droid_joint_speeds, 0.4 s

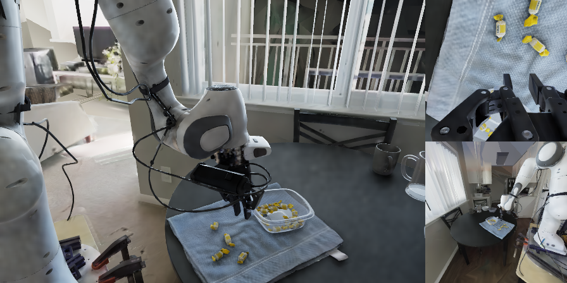R joints 7 9 -12 -150 -7 168 -15, 472 -44 116, 16 -9 -98, -31 94 -13, 25. Camera 62 -502 602, 51 75 -42, 82 -57 0

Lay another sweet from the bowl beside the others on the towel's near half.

[0.20, 0.30, -0.14, 0.40, -0.23, -0.03, 0.10, 0.70]
